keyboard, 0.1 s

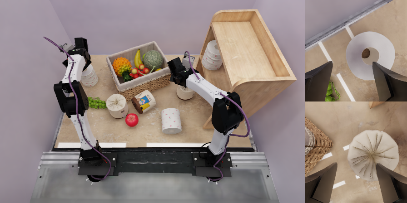R 170 796 582, 29 68 67, 92 -2 -39, 70. L -444 782 655, -64 69 35, 49 1 87, 70. Camera 945, 0 88 48, 100 0 0

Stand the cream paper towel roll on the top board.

R> d2 f8 w4 x1
